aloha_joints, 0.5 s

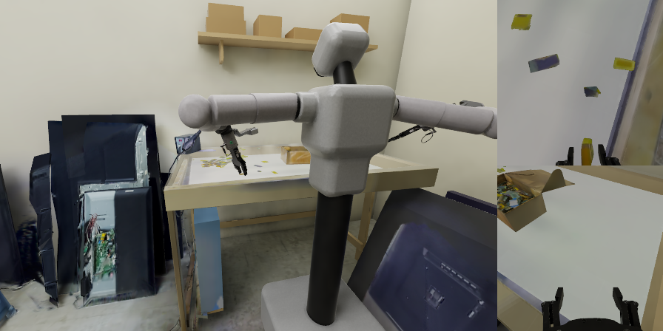R joints -75 47 84 -97 47 18 72, 257 -531 146, 71 39 -58, 48 -88 0, 70. L joints -98 106 111 -125 -26 33 -62, 278 316 16, 15 -35 -92, -93 -38 -1, 37. Camera -667 509 314, 94 -22 -27, -23 -97 0
[-1.716, 1.850, 1.932, -2.174, -0.452, 0.573, -1.078, 0.52, -1.313, 0.822, 1.461, -1.685, 0.819, 0.317, 1.252, 1.00]

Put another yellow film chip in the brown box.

[-1.709, 1.841, 1.942, -2.171, -0.455, 0.573, -1.064, 0.41, -1.313, 0.822, 1.461, -1.685, 0.819, 0.317, 1.252, 1.00]
